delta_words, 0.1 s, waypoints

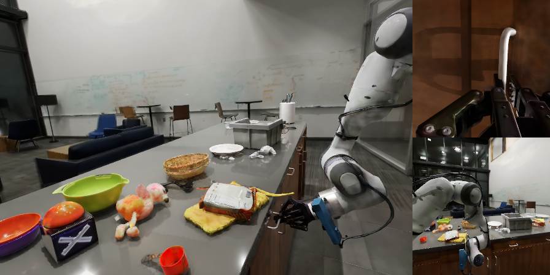R 240 479 692, -84 47 29, -41 -88 23, 9. Camera 377, -1 21 98, 100 6 0

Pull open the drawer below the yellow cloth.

R right 11 up 1 near 7 tipaway 0 close 9
